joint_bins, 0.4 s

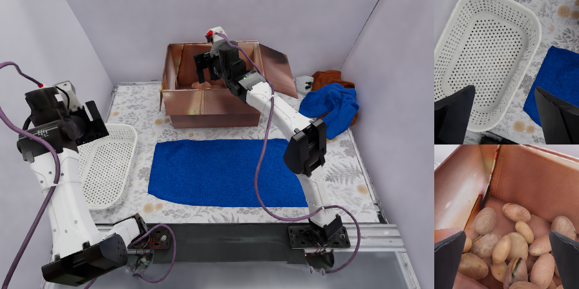R joints 35 131 130 -14 6 3, 552 63 285, 85 47 -25, 48 -88 -1, 92. L joints 23 64 83 -62 0 0, 249 411 303, 68 29 -68, 39 -92 0, 69. Camera -126 23 852, 51 2 -86, 0 -100 -2

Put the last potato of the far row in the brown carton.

128 128 127 128 128 128 255 128 128 128 128 128 128 191
